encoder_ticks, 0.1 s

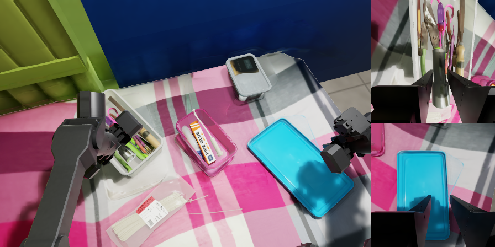R joints -49 96 76 -63 -21 -68, 261 -437 131, 36 14 -92, 35 -94 -1, 31. L joints -13 110 92 -54 3 -42, 421 125 118, 28 -11 -95, 45 -87 23, 20. Camera 149 7 771, 40 -12 -91, -28 -96 0
1488,3137,2915,1333,1806,1274,31,1904,3305,3093,1431,2077,1571,20

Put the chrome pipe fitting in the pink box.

1429,3176,2953,1313,1782,1205,31,1903,3302,3131,1392,2074,1573,0
